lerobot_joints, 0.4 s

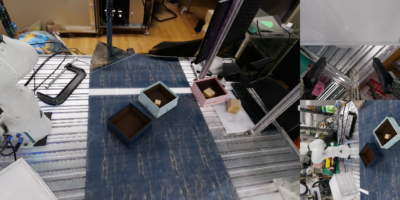R joints -27 -29 -61 -141 -30 123 -64, -8 -446 239, 0 0 -100, 65 -76 0, 82. Camera 317 -508 773, 22 63 -74, 97 -17 15
{"j1.pos": -27.5, "j2.pos": -29.4, "j3.pos": -61.5, "j4.pos": -140.9, "j5.pos": -30.1, "j6.pos": 122.6, "j7.pos": -64.1, "grip.pos": 100}

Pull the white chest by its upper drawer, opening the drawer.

{"j1.pos": -25.1, "j2.pos": -27.0, "j3.pos": -65.8, "j4.pos": -143.3, "j5.pos": -30.6, "j6.pos": 127.8, "j7.pos": -64.2, "grip.pos": 100}
